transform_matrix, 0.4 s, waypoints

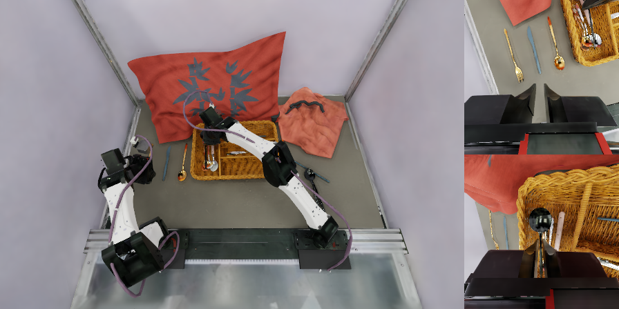R 424 157 65, 45 42 -79, 9 -90 -42, 7. L 235 355 137, 68 -18 -71, -25 -97 1, 18. Camera -165 -2 963, 50 4 -86, 0 -100 -4
right matrix: 0.888 0.090 0.452 0.424 -0.121 -0.901 0.417 0.157 0.444 -0.424 -0.789 0.065; gripper: 0.007
left matrix: 0.692 -0.254 0.676 0.235 -0.175 -0.967 -0.185 0.355 0.701 0.010 -0.713 0.137; gripper: 0.018

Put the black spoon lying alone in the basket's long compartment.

right matrix: 0.893 0.080 0.442 0.422 -0.115 -0.910 0.398 0.156 0.434 -0.407 -0.804 0.054; gripper: 0.000
left matrix: 0.692 -0.256 0.675 0.235 -0.175 -0.967 -0.186 0.355 0.700 0.011 -0.714 0.137
